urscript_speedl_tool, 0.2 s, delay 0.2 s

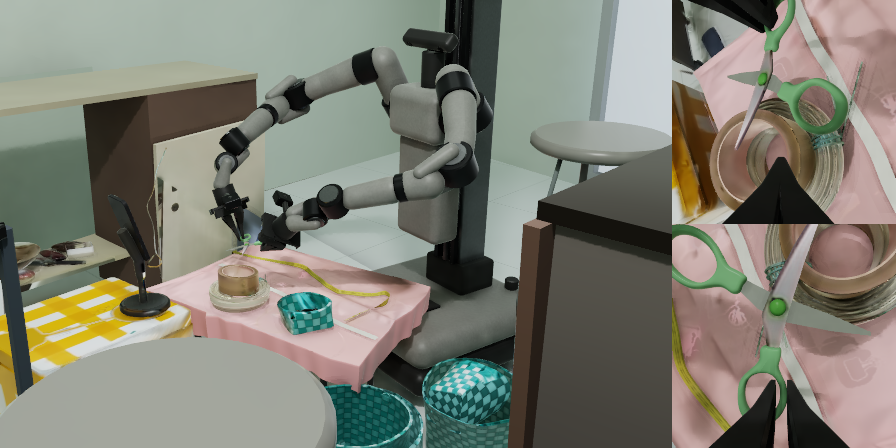R -246 702 1830, 34 90 -27, -91 24 -33, 7. L -178 691 1728, -57 68 46, 82 45 34, 0. Camera 832, 0 34 94, 100 0 0

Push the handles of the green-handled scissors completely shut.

speedl(in_tool([0.000, 0.000, 0.000, 0.00, 0.00, 0.00]), a=5) # right
rq_move(255) # right
speedl(in_tool([0.021, 0.020, 0.080, -0.01, 0.00, -0.01]), a=5) # left
rq_move(255) # left
